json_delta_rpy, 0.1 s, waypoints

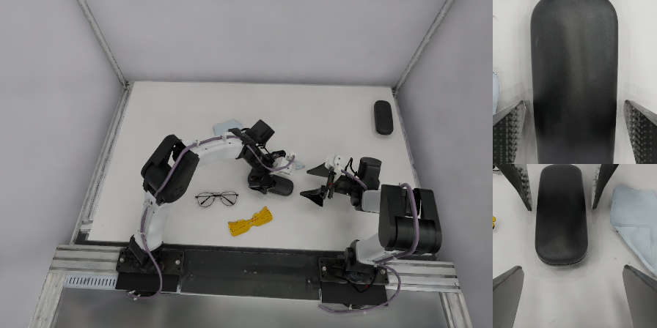R 259 -174 79, 31 93 -17, 95 -32 -2, 81. L 281 -55 31, -19 -60 -78, -96 28 2, 82. Camera -182 -12 960, 49 4 -87, 5 -100 -2

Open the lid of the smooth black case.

{"right": {"position": {"x": 1.5, "y": 6.3, "z": -4.0}, "rotation": {"roll": 0.2, "pitch": -0.4, "yaw": 0.4}, "grip": 0.90}, "left": {"position": {"x": 1.8, "y": 2.0, "z": 36.1}, "rotation": {"roll": -0.1, "pitch": -0.1, "yaw": 0.0}}}
